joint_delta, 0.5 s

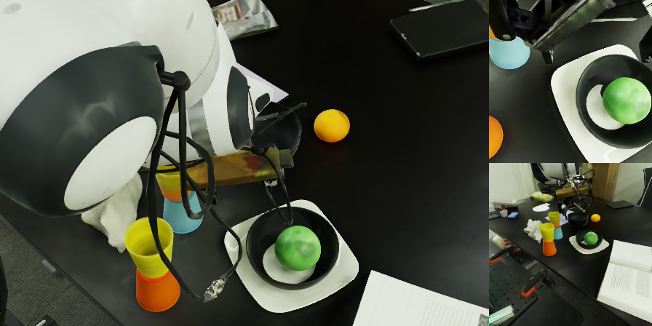R joints -25 31 31 -124 -51 148 3, 566 60 177, 12 -14 -98, 66 -72 19, 84. Camera 103 -364 958, 50 45 -74, 67 -74 0

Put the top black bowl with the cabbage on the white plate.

done
